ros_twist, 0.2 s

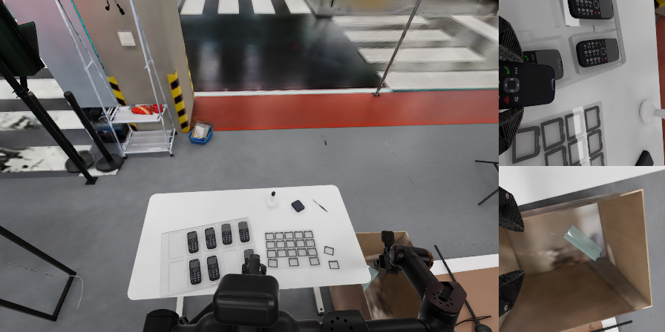R 323 -681 63, 17 -34 -93, -23 -93 30, 47. L 352 -45 62, 71 -8 -70, -10 -100 1, 54. Camera -55 1 1279, 65 -2 -76, -3 -100 1

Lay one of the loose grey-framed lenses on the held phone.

right_twist: {linear: {x: 0.042, y: 0.280, z: -0.038}, angular: {x: 0.37, y: 0.25, z: 0.24}}
right_gripper: {position: 0.063}
left_twist: {linear: {x: 0.000, y: 0.000, z: 0.000}, angular: {x: 0.00, y: 0.00, z: 0.00}}
left_gripper: {position: 0.030}
